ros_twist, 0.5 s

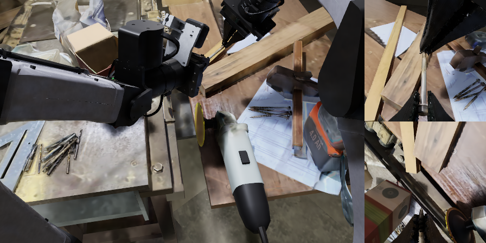R 469 -14 176, 17 44 -88, -50 -73 -46, 8. L 405 36 172, 78 -53 -33, -56 -83 1, 10. Camera -83 0 567, 63 12 -77, 11 -99 -6

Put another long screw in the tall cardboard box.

right_twist: {linear: {x: 0.015, y: -0.044, z: 0.047}, angular: {x: 0.05, y: -0.13, z: 0.00}}
right_gripper: {position: 0.022}
left_twist: {linear: {x: -0.051, y: 0.033, z: -0.023}, angular: {x: 0.08, y: 0.13, z: -0.03}}
left_gripper: {position: 0.000}
